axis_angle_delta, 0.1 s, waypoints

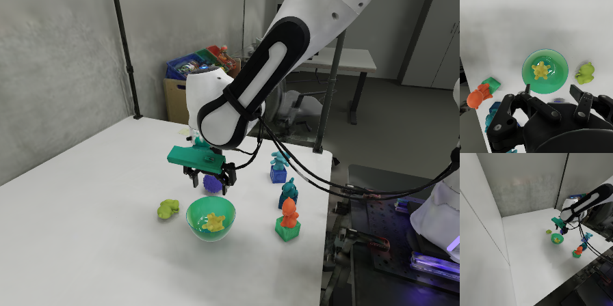R 597 76 166, 0 0 -100, 100 -1 0, 88. Camera 355 572 641, 29 -79 -53, -94 -35 0

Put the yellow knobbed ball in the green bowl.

position: -0.1 0.0 0.2; rotation: 0.94 0.29 0.19 0.5
